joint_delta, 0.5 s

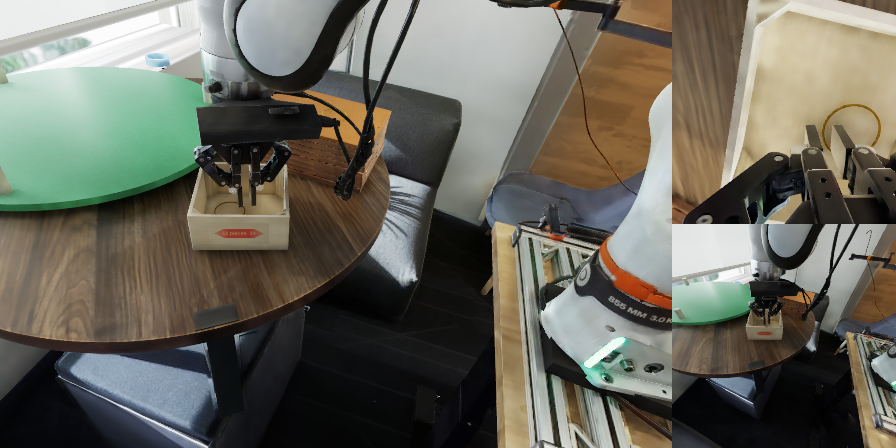R joints 18 14 -9 -124 2 139 56, 555 83 32, 0 0 -100, 76 65 -1, 16. Camera 295 485 391, 21 -74 -65, -93 -36 12

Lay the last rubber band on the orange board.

R500508500506507504494499
